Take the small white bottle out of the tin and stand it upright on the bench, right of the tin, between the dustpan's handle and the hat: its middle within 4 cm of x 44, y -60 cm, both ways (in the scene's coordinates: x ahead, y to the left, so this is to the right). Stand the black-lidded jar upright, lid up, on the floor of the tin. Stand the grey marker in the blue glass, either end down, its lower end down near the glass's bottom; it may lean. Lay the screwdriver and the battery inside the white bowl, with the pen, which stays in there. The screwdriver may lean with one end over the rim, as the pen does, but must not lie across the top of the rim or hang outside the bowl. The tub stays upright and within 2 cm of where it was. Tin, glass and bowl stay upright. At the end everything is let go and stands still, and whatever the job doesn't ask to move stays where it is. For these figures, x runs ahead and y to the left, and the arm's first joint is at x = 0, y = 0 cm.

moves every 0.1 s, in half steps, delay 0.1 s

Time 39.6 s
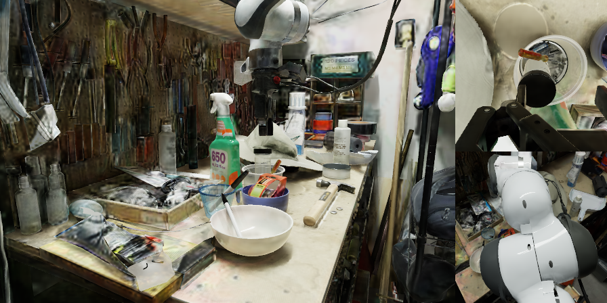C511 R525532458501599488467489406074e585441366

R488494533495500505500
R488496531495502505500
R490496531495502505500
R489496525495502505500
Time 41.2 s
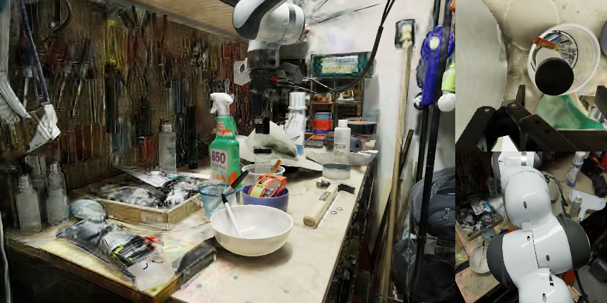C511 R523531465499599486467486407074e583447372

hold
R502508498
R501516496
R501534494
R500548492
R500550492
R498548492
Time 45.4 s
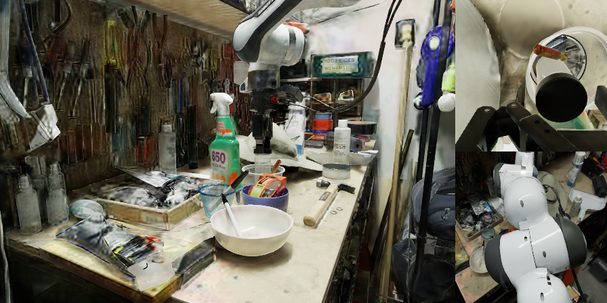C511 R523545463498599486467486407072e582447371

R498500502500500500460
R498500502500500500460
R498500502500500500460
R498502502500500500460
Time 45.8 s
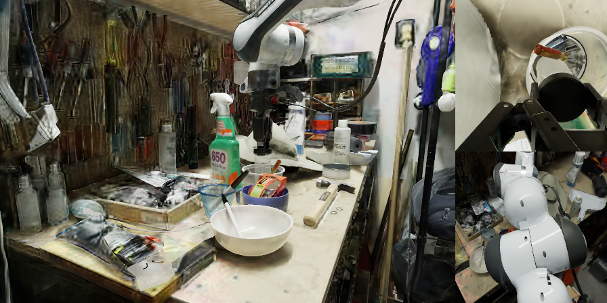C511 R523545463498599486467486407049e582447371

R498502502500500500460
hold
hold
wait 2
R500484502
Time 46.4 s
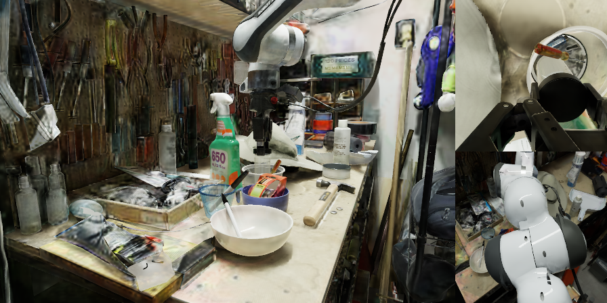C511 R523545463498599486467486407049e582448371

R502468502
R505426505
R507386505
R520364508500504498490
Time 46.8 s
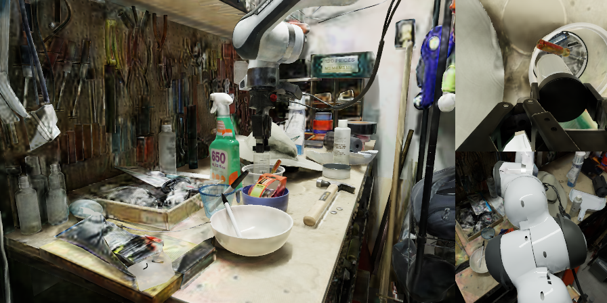C511 R522541464498599487468487406049e582448372

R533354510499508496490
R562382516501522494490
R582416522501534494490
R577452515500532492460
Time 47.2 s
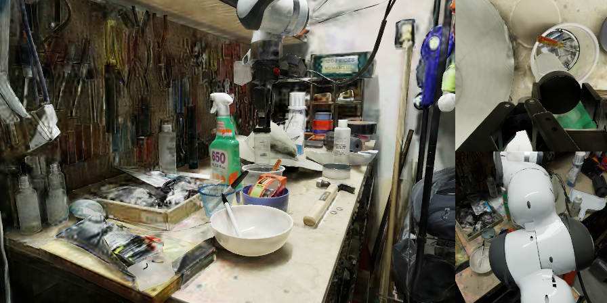C511 R526524468496599488464487408044e585446372

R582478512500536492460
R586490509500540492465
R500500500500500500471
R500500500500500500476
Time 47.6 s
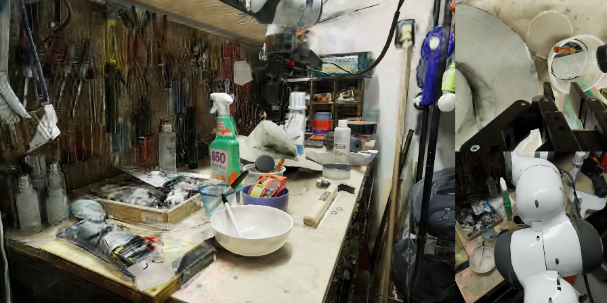C511 R536521474497599489450489414019e588444372

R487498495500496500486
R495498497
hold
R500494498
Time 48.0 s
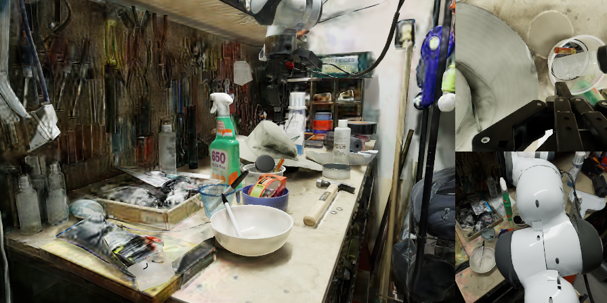C511 R535521473497599489452489413000e588444373

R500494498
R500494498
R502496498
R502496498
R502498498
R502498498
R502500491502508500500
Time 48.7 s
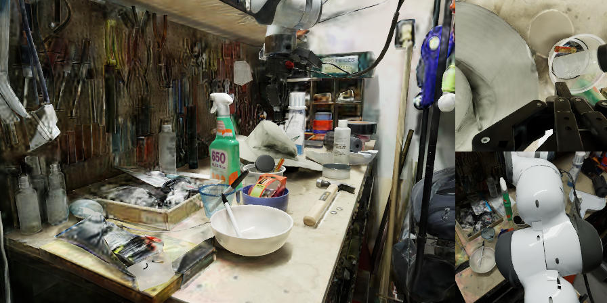C511 R535521474497599489452489413000e587444373

R501502485506512501500
R500508471513522503540
R501514455518530509540
R505516436522538510540
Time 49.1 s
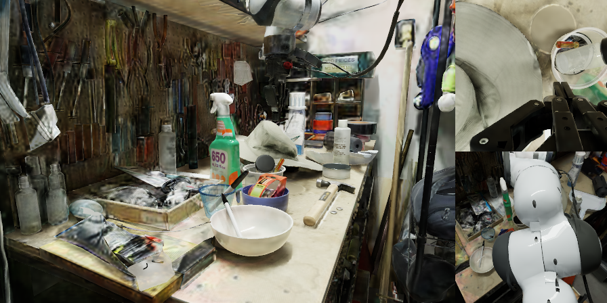C511 R533522475496600494445493417009e587443370

R510514420525542511540
R514514409525542511540
R517516403525544513537
R519518402525544513528
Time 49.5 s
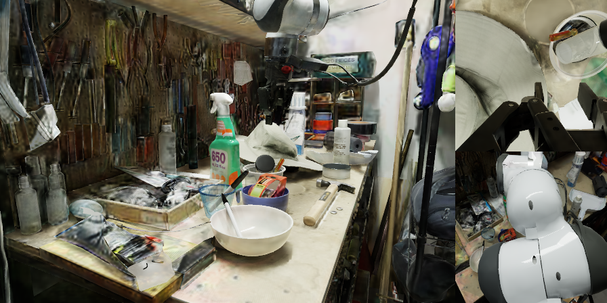C511 R531524470492599509429501430047e591434360

R519520402525544513518
R514522407525542513509
R510522410526542515500
R501526416526542515500
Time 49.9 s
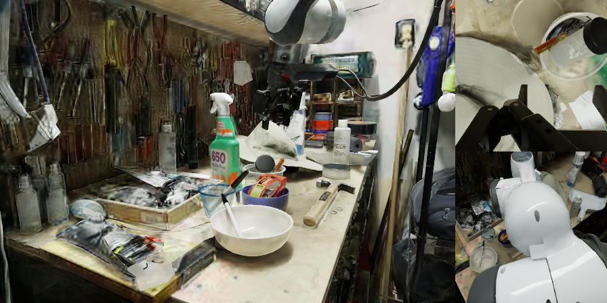C511 R531526461492596526414507449070e597426350

R492530422526542515500
R485532428526542517500
R480534433526542517500
R479536437524542518500
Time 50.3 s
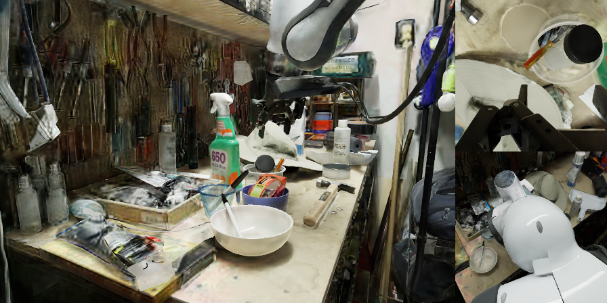C511 R528531453495591542405509471070e600423345

R477534439524544516500
R479536449524540516500
R480540461521538514500
R491550486516528509500
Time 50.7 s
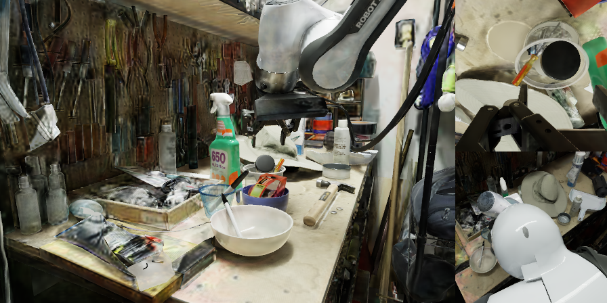C511 R524535446499584554400504493070e599423343

R501554504509520504500
R505550515506512501500
R503540524504504499500
R497532525
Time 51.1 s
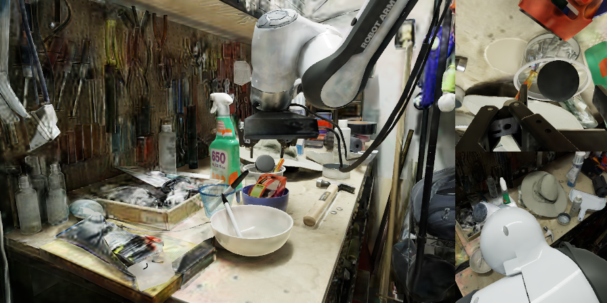C511 R523542445504581558400501505070e593425343

R496526521
R498522519
R497522517
R498516513
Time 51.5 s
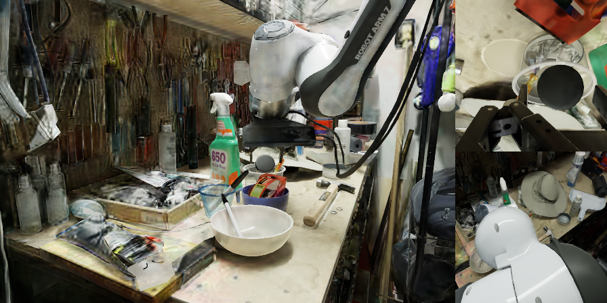C511 R523546447504581559400501505070e589427344

R498518513
R498518513
R500516510
R500512508
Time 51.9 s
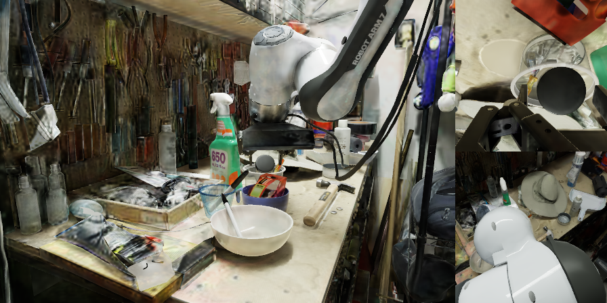C511 R523547449504580559400501505070e588428345

R499510506
R499506504
R498506502
R500506502
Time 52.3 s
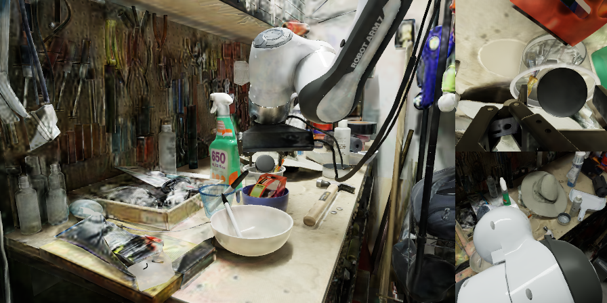C511 R523548449504580559400501505070e587429345

R500506502
R500504500
hold
hold
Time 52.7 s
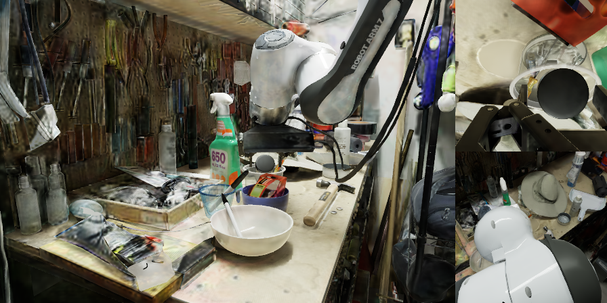C511 R523549450503581559400501505070e586429346

hold
hold
hold
hold
hold
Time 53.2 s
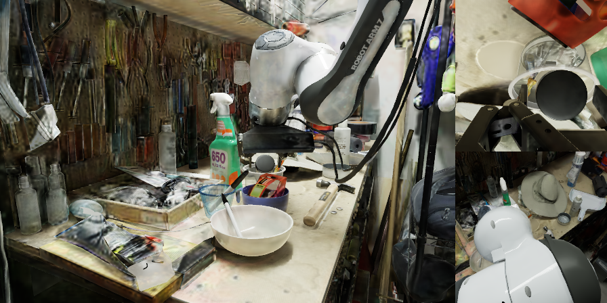C511 R523549450503581559400501504070e586429346

hold
R502498500500500500460
R502498500500500500460
R502498500500500500460
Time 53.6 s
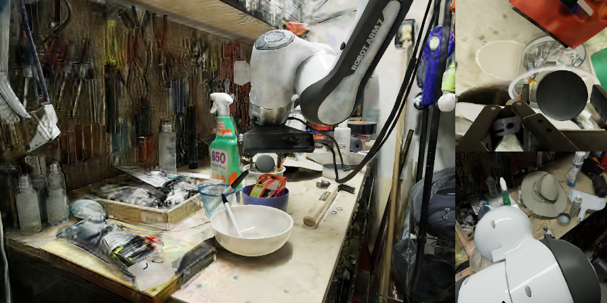C511 R523549450503581559400501504061e586429346

R502498500500500500460
R502498500500500500460
R502498500500500500460
R502498498500500500460
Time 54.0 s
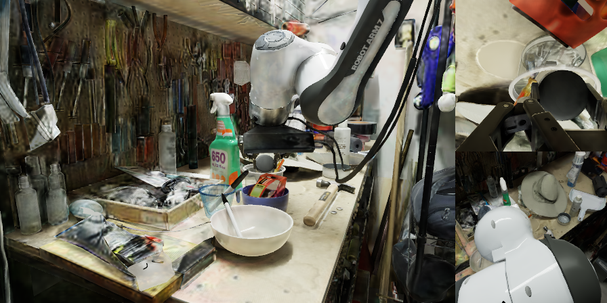C511 R523549450503581559400501504049e587429346

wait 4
R501482496498502500490
R501468494496504501490
R504430489489508504490
R507398482483514506490
R520376488473518510490
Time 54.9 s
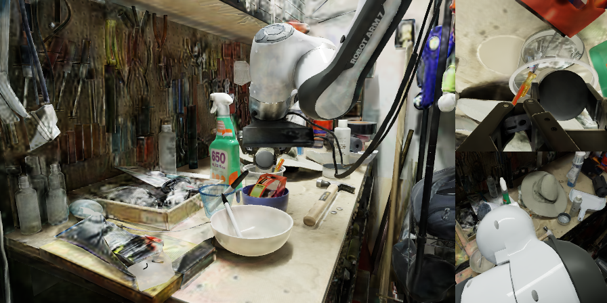C511 R523545450503582558400500506049e590428345

R533366491467522511490
R553386508462524514490
R568410521458526515490
R572446534460526514490
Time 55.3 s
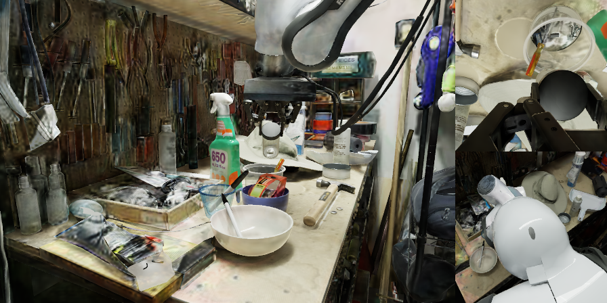C511 R529526451504589545402496518049e601423343

R570474543462524514490
R555492540467520511490
R552500544469520510490
R551502551469520510490
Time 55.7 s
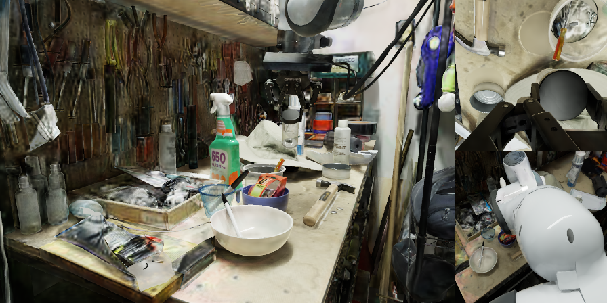C511 R542520456502596528405493531049e606422345

R545504552471518508490
R547504560471518508490
R549506561471520510490
R545506562471518510490
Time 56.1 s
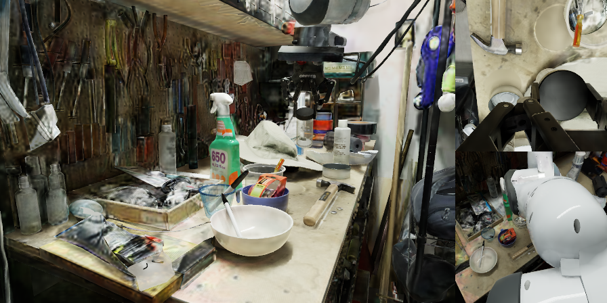C511 R552519463499599514409493541049e605423349

R550510563473518510490
R550512565473518510490
R550514565473518510490
R553516567473516510490
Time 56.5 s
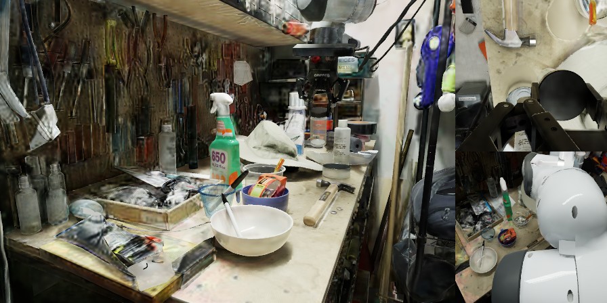C511 R564518470495600502414495551049e602427356

R553518569473516510490
R553518571473516510490
R528516556479512508490
R524528556481510508490
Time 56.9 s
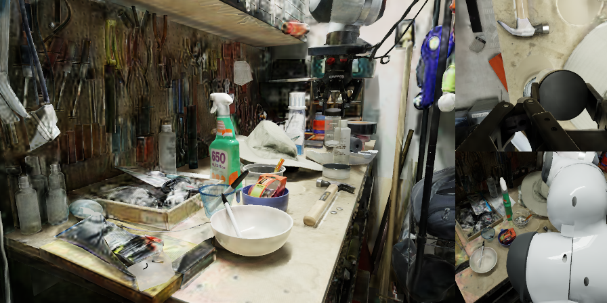C511 R576519477490599490419498559049e600433366

R521540555481510508490
R516542550481508508490
R509566545487506505490
R497582537491502504490
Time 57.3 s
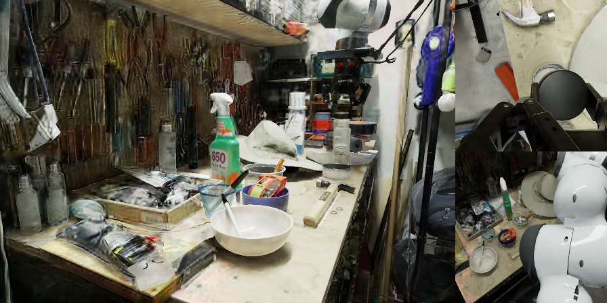C511 R584523483486598483423500564049e600440375

R485590528493500504490
R476572521495500505490
R473562520
R473554520
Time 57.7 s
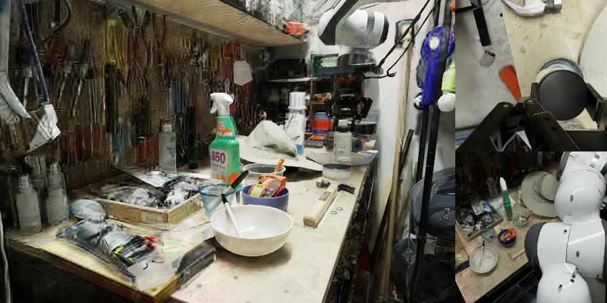C511 R587533485487597479424503565049e600446381

R475550519
R477548517
R477544515
R476538513
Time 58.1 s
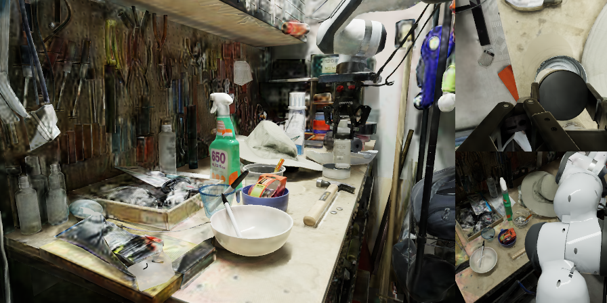C511 R587538487487597479424503564049e599448383

R476542511
R476548511
R476554511
R476554511
R476558511
R476560511
R476560511
R476560511
R476560511
R476560511
R476560511
R476560511
R476560511
R476560511
R476538511
R474516512
R472502512
R468488513
R468496513
R467504511
R471520506
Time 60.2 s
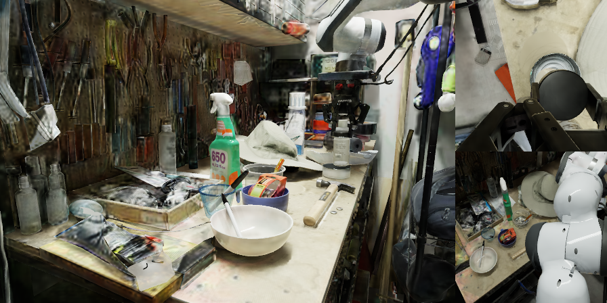C511 R586536488486597481423502564049e599449383

R472532502496502503490
R474540503496502503490
R474544503
R475538505
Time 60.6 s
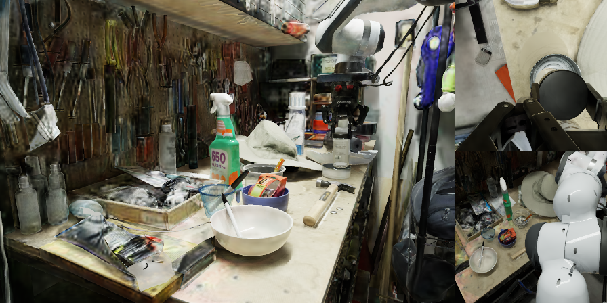C511 R586538488487597480423503564049e599449384

R475536507
R473534508499502506490
R473534508499502506490
R475534507501502506490
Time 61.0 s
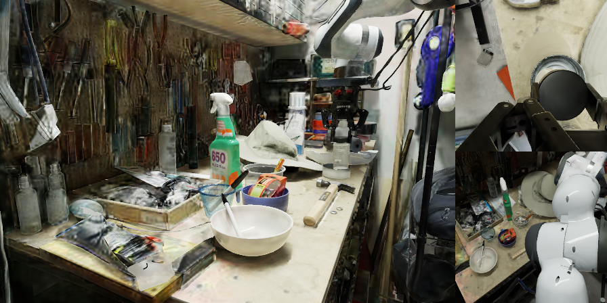C511 R585541488487597479423504564049e598451384

R475534509501502506490
R477528507501502506490
R476524505501502506490
R476520505501502506490
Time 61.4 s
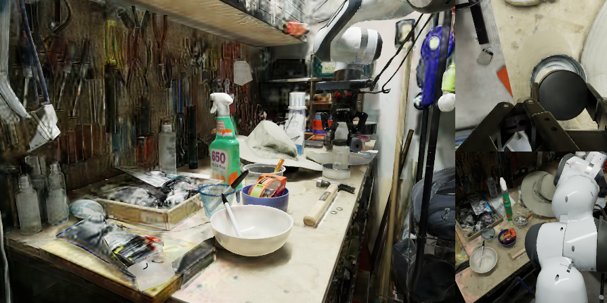C511 R585543488487597479423504564049e598451385

R476518505501502506490
R476518503499502506490
R476518503499502506490
R480518504
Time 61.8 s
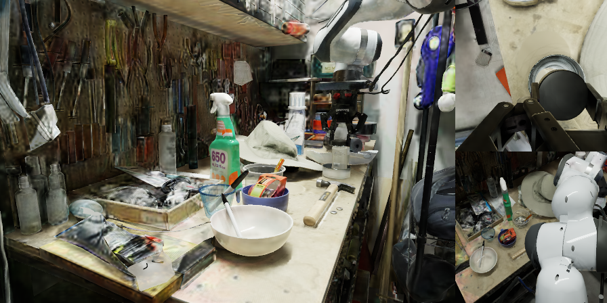C511 R584543488486597479423503564049e598452385

R487514505
R493506504
R496502503
R496502503
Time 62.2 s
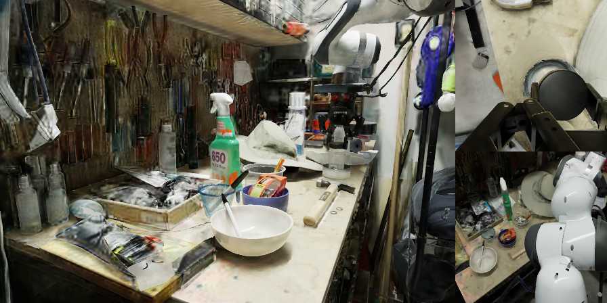C511 R583545488484596479424502565049e597453385

R498502502
hold
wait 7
R500502500500500500519
R500502500500500500519
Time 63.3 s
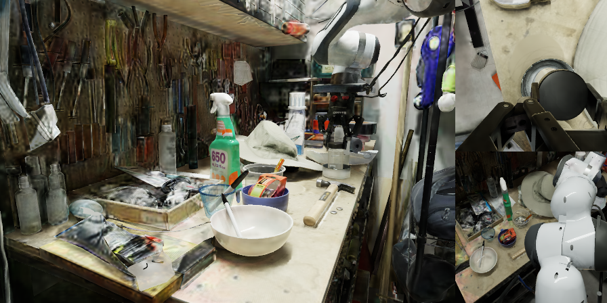C511 R582545489484597479424502565049e597453386

R500502500500500500519
R502500500500500500511
R502494500
R502492500
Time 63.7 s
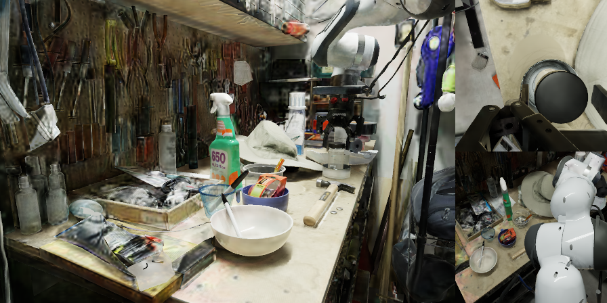C511 R582547489484596479424502565068e597453386

R502492500
R504492499
R504494497
R504494497
